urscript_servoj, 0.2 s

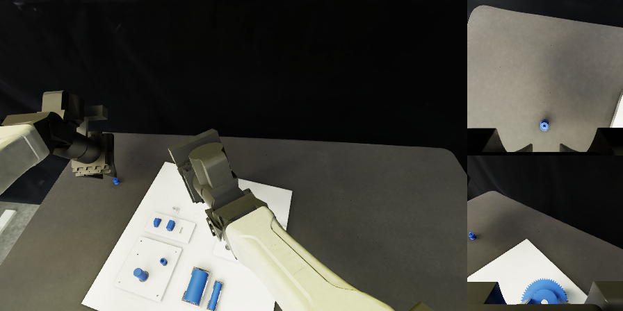R joints 35 127 94 5 -2 -1, 497 103 85, 70 53 -47, 60 -80 0, 30. L joints 11 131 115 -47 -1 0, 506 355 64, 44 11 -89, 21 -98 -2, 33. Camera 198 -25 569, 62 9 -78, 10 -99 -3
servoj([0.6115, 2.2156, 1.6333, 0.0853, -0.0320, -0.0154]) # right
rq_move(151) # right
servoj([0.1981, 2.2896, 2.0099, -0.8200, -0.0214, -0.0003]) # left
rq_move(140) # left

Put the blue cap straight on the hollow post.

servoj([0.6181, 2.2617, 1.6045, 0.1381, -0.0331, -0.0161]) # right
rq_move(255) # right
servoj([0.2061, 2.3261, 2.0062, -0.7671, -0.0031, -0.0202]) # left
rq_move(142) # left
